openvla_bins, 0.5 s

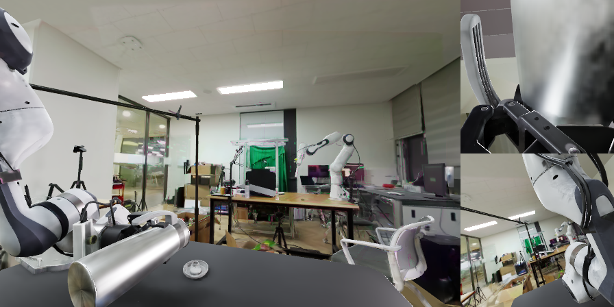R -157 223 455, 97 -4 -23, 5 100 0, 82. Camera 366, 1 -100 9

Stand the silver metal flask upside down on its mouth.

127 145 125 64 130 162 122
